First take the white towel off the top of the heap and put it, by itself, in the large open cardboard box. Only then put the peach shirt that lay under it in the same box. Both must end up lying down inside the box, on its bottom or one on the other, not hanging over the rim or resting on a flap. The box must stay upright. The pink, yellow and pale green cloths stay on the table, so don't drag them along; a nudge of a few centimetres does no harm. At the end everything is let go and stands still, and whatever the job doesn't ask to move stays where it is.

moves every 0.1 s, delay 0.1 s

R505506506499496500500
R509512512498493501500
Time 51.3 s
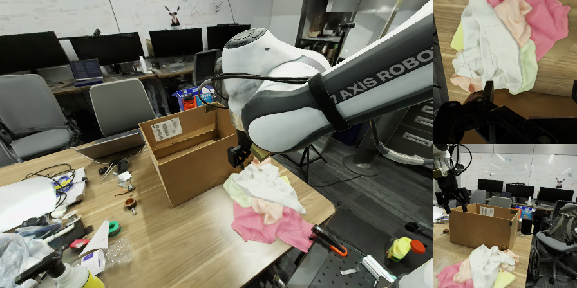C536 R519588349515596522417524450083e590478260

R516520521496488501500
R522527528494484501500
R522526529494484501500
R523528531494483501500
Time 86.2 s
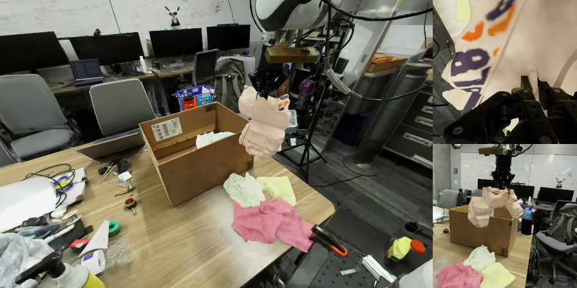C536 R534559398491599510402492484009e585479281

hold
hold
hold
hold
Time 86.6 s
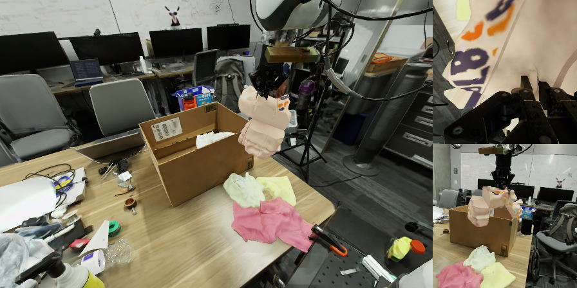C536 R534559398491599510402492484009e585479281

hold
hold
hold
hold
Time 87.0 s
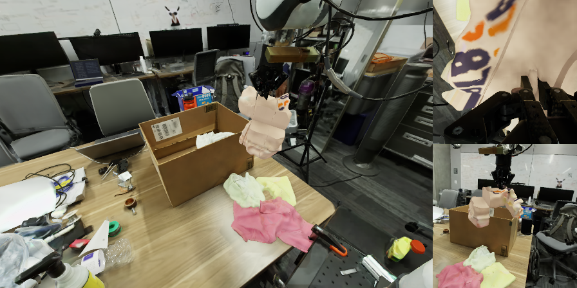C536 R534559398491599510402492484009e585479281

hold
hold
hold
hold
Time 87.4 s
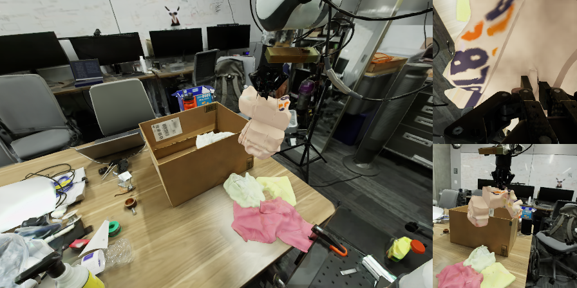C536 R534559398491599510402492484009e585479281

hold
hold
hold
hold
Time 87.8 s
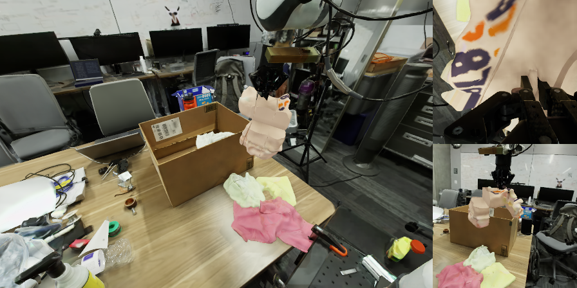C536 R534559398491599510402492484009e585479280

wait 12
R495496502
R490491503501500501490
R479483507502501502490
R469476510503501503490
R455471515503502504490
R444469519503502504490
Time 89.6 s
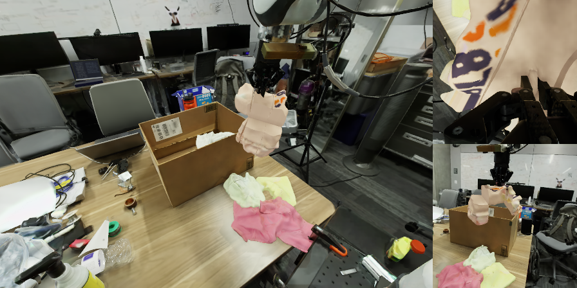C536 R529555398489599513402491484009e585479281

R434474524503502504490
R428479527502502504490
R425488530502502504490
R424494533502502504490
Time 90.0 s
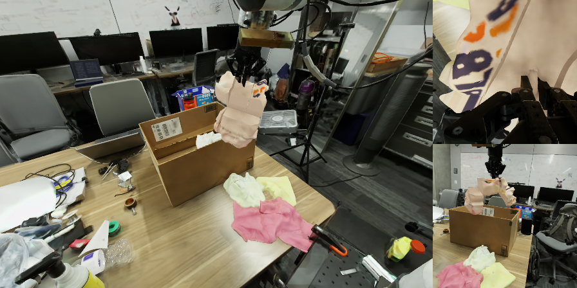C536 R512545402484597518402487485009e581480285

R424499535503502503490
R423501537504502503490
R422502538504502504490
R420503538504502504490
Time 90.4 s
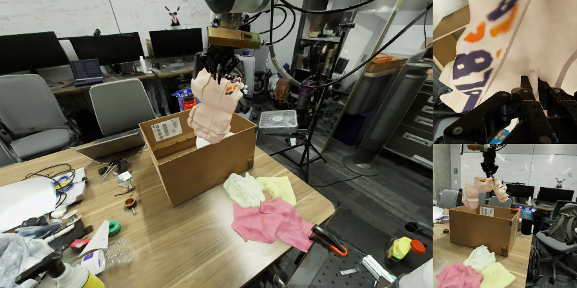C536 R490544408480596521403483485009e573485295

R422512537505503505490
R424521537506503505490
R433538533503503503490
R442552529501502500490
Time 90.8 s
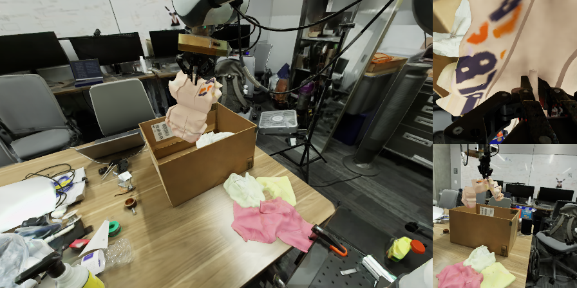C536 R470547415476594526403479486009e563493306

R456564525499501498490
R467572522498501498490
R477575519498501497490
R483576516498501497490
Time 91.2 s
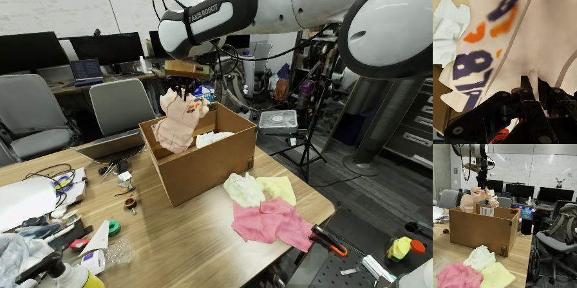C536 R458565419477594524403480486009e554503314

R486576513499501497490
R487576511499501497490
R488576510499501497490
R489576509499501497490
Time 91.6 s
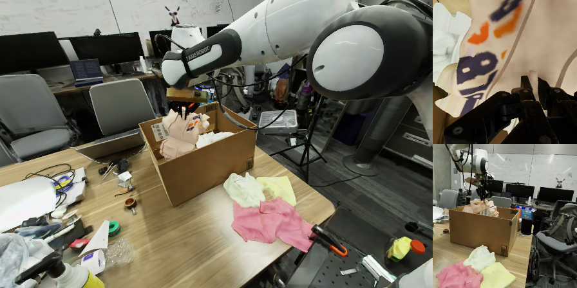C536 R455587420480596520403482487009e550511320

R490571510499501497490
R491565510500501497490
R492554510500501497490
R493545510501501497490
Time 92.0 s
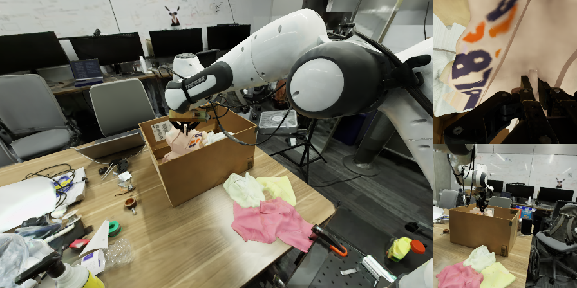C536 R453607420482597517402484487009e546520324

R494538509501501498490
R494535509
R495534508501501498490
R495534508501501497490
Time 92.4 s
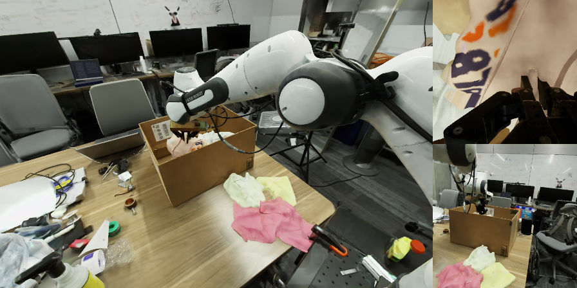C536 R452618421482597516402484488009e544526326

R496533508501501497490
R496532508501501497490
R497526507501501497490
R499522506501501497490
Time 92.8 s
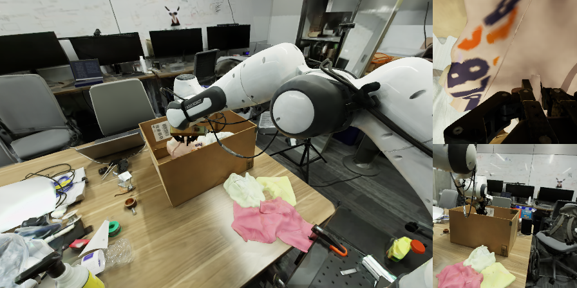C536 R451623421483597515402484488009e542531327

R501518506501501497490
R502514505502501497490
R502512505502501497490
R502511505502501497490
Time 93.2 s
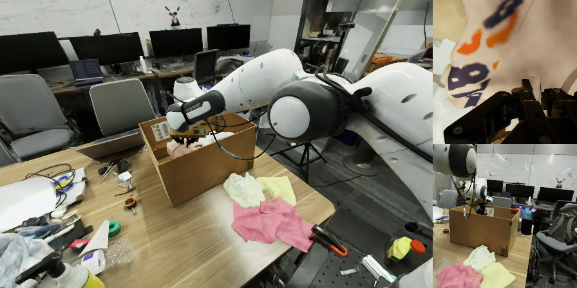C536 R450626422483597515402485488009e542533328

R501511504
R501509503
R501505502
hold
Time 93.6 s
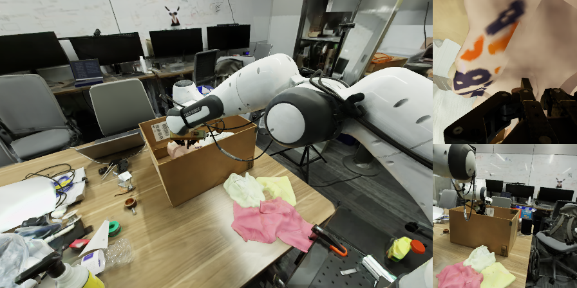C536 R451629423485597517402487489009e541535328

R500498500
R500497499
R501497498
R501498498
